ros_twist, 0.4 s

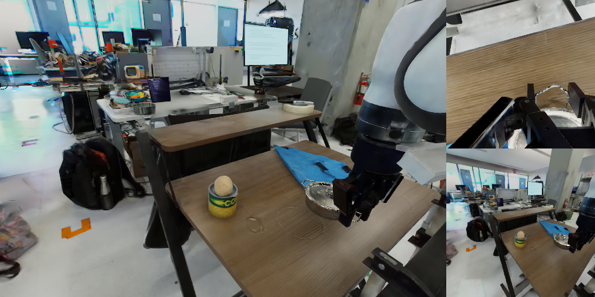R 432 46 66, 1 0 -100, 15 99 1, 36. Camera 275 438 355, 77 -48 -42, -51 -86 3

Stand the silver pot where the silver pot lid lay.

twist: {linear: {x: 0.008, y: 0.113, z: -0.010}, angular: {x: 0.00, y: 0.01, z: 0.01}}
gripper: {position: 0.000}
